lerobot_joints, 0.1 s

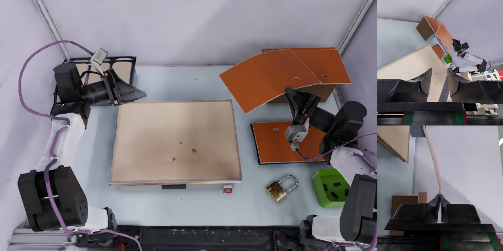R joints -11 78 38 41 -68 -90, 382 -234 268, 54 84 1, -2 0 100, 3. L joints 12 81 63 -3 72 -29, 346 206 299, 47 -88 -9, -55 -37 75, 42. Camera -169 34 937, 54 3 -84, 4 -100 -2
{"right_j1.pos": -11.0, "right_j2.pos": 78.4, "right_j3.pos": 37.7, "right_j4.pos": 41.1, "right_j5.pos": -68.4, "right_j6.pos": -90.0, "right_grip.pos": 4, "left_j1.pos": 11.7, "left_j2.pos": 80.9, "left_j3.pos": 62.9, "left_j4.pos": -2.9, "left_j5.pos": 72.3, "left_j6.pos": -29.1, "left_grip.pos": 49}

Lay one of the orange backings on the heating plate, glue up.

{"right_j1.pos": -7.5, "right_j2.pos": 74.3, "right_j3.pos": 36.4, "right_j4.pos": 36.4, "right_j5.pos": -72.2, "right_j6.pos": -91.0, "right_grip.pos": 0, "left_j1.pos": 9.3, "left_j2.pos": 84.0, "left_j3.pos": 66.4, "left_j4.pos": -5.9, "left_j5.pos": 75.3, "left_j6.pos": -32.7, "left_grip.pos": 47}
